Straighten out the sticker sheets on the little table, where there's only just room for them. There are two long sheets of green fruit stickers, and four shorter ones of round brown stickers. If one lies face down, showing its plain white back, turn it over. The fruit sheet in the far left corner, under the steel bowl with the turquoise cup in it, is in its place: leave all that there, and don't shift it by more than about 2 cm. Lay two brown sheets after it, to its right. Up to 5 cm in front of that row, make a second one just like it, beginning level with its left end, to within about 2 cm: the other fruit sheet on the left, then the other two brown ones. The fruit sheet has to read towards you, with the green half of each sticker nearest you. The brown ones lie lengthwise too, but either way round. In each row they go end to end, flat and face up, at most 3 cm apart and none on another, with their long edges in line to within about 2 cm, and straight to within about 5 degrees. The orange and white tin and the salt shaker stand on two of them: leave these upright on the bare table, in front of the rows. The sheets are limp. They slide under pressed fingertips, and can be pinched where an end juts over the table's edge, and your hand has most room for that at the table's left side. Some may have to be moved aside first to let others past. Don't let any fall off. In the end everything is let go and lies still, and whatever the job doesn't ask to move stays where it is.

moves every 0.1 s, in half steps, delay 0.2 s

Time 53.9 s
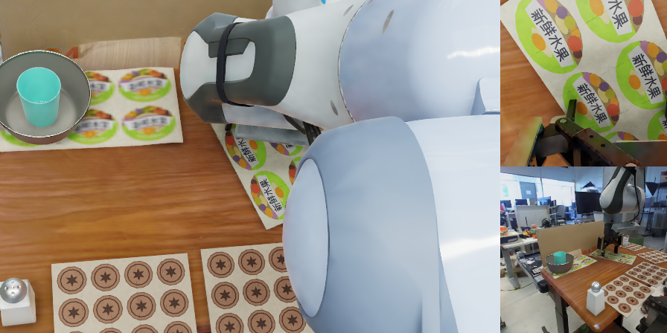C561 R544717372499600502400499500085e547575281

R501510461491502500500
R501510469493502499500
R501510477494500501500
R499510482
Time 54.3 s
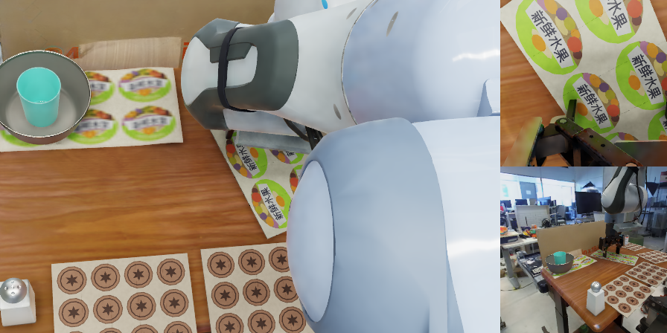C561 R544717369499600501400499500085e547574281

R498510485
R498510485
R498510485
R499510487
R499510487
R499510487
R499510487
R499510487
R499510487
R499510487
R499488487
R499466487
R499454487
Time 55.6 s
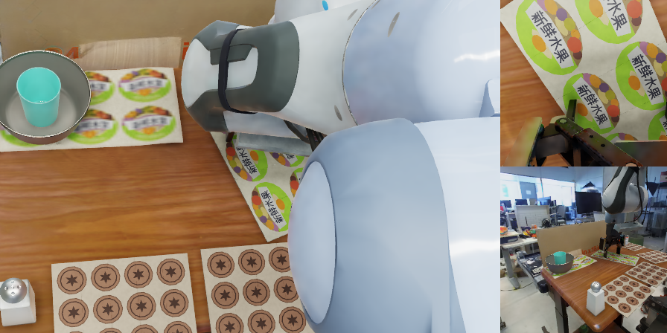C561 R544717368499600500400499501085e547573280

R499444498500496500500
R499440510504484500500
R501438518505474502500
R501450518507460501500
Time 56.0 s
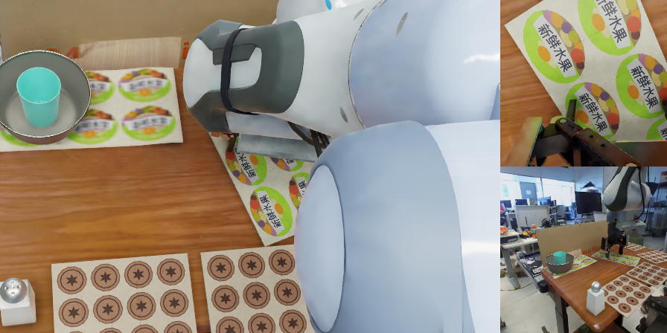C561 R544715363499600496400499501085e547571279

R504460519507450501500
R504470519507444501500
R505474522507442501500
R506476527509440500500
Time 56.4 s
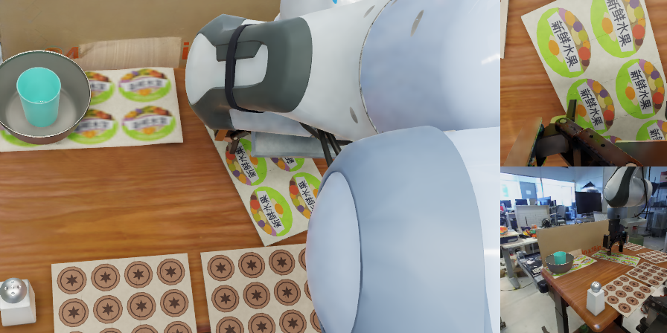C561 R544712362499600496401499485085e548569277

R506474531510440501500
R503476535512442500500
R503478537513444502500
R502480540513450502500
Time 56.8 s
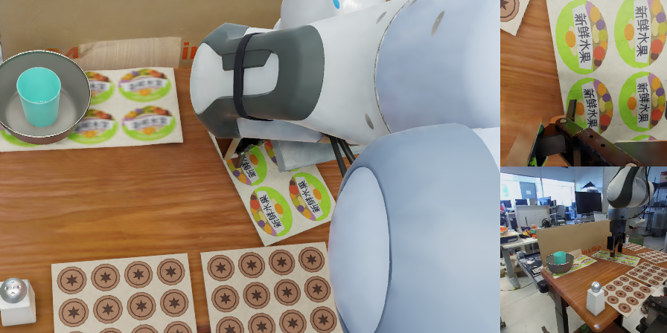C561 R545713361500600495409498460085e550569277

R501482543514458501500
R501492547514480501500
R500502548513500499500
R500508548513512499500
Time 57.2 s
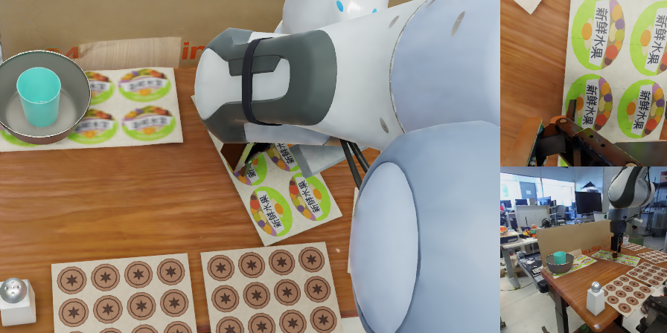C561 R545714360500600495418497442085e552569277

R500512548513518499500
R500512548513518499500
R500510548512514500500
R499510547511510499500
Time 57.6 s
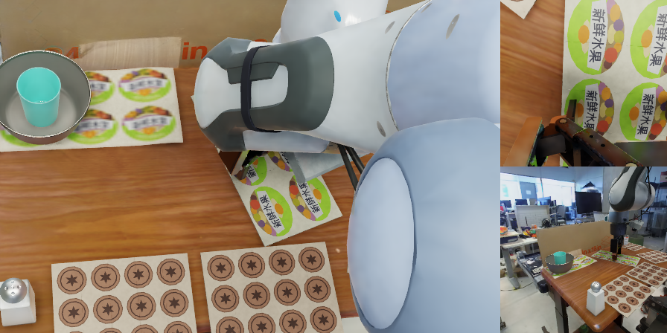C561 R545716360499600495415497447085e552570278

R501516543511506499500
R502520540509504500500
R502526536509502500500
R502526536507502501500
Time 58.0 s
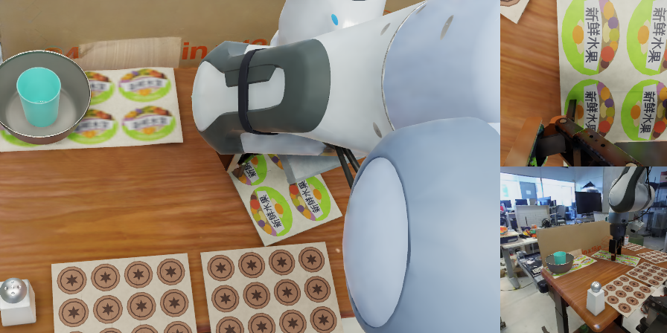C561 R545717361500600496412498452085e552571278

R503526535507502501500
R503526535507500501500
R503526535507500501500
R503526535506500499500
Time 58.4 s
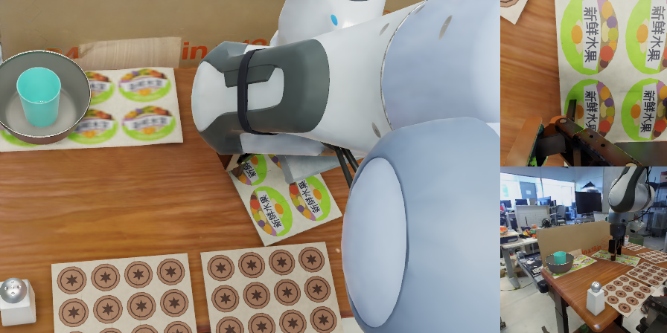C561 R545717361500600496411498454085e552571278

R503526535506500499500
R503526535506500499500
R503526535507500501500
R503526535507500501500
R503526535507498501500
R503526535507498501500
R503526535507498501500
R503526535507498501500
R503526535507498501500
R500500500500500500500
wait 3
R500488500
R500476500
R502474503502496499500
R502474512504490500500
R503478521509486500500
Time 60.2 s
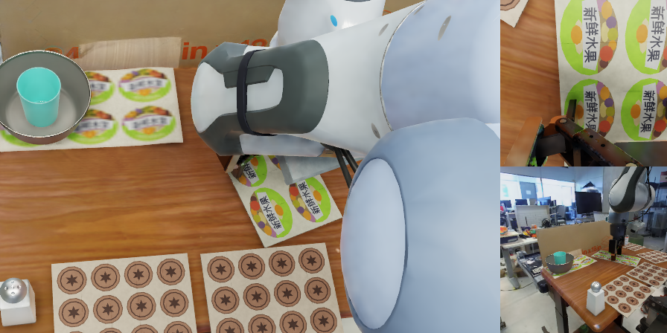C561 R545717360500600496411498454085e552570278

R505482529512482500500
R504482532512484500500
R504482532512486500500
R502482533511490499500
